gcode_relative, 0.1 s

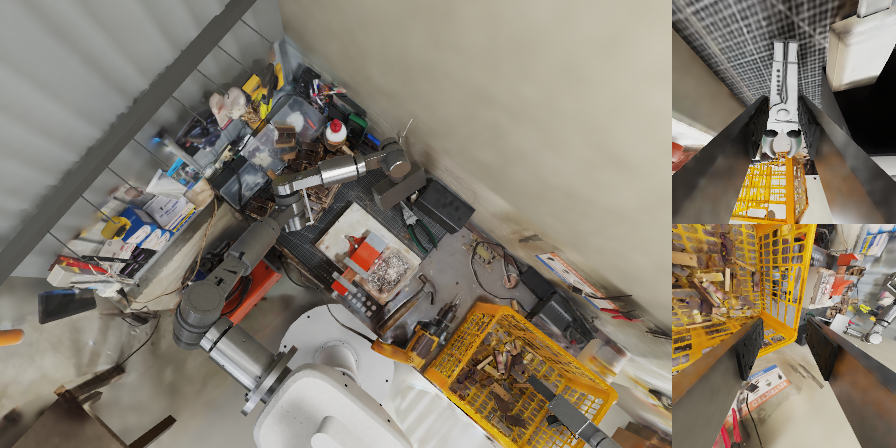R 374 -360 341, 17 62 -77, -6 78 62, 40. L 595 178 69, -15 -46 -88, 95 -31 0, 28. Camera 235 189 1533, 12 10 -99, 62 -78 0

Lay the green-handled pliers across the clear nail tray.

T1 G91 G1 X0.0 Y0.0 Z0.0 A0.0 B0.0 C0.0 S39.8
T2 G91 G1 X2.3 Y-2.0 Z18.7 A-2.5 B0.5 C0.2 S0.0
